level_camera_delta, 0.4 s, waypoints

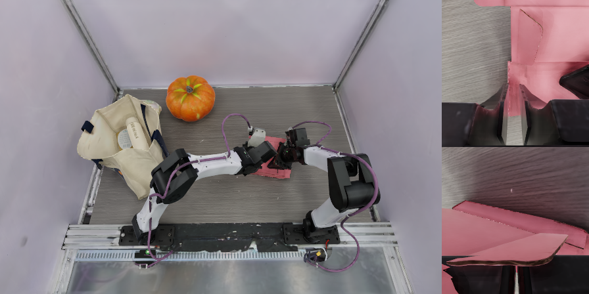R 197 945 455, -41 84 36, 84 50 -21, 0. L 114 907 463, 16 71 68, 98 -3 -19, 14. Camera 962, -2 87 50, 100 2 0

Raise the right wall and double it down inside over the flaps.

R507509492495501496500 L496521498499500502499
